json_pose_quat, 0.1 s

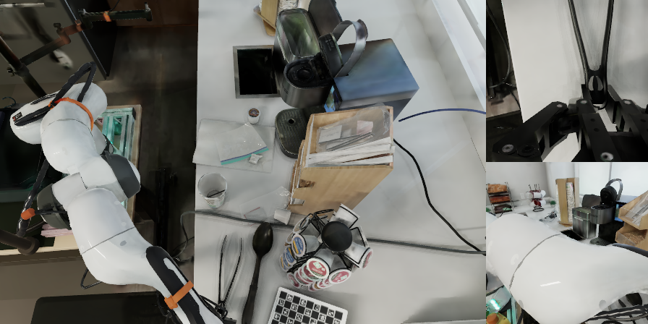R 414 -548 29, 17 56 -81, 96 -28 2, 20. Camera 473 -572 1002, 4 45 -89, 100 -8 0
{"arm": {"position": [0.414, -0.548, 0.029], "rotation": [0.177, -0.759, -0.575, -0.249], "gripper": 0.020}}

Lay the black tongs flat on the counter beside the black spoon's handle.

{"arm": {"position": [0.411, -0.551, 0.019], "rotation": [0.184, -0.770, -0.559, -0.249], "gripper": 0.050}}
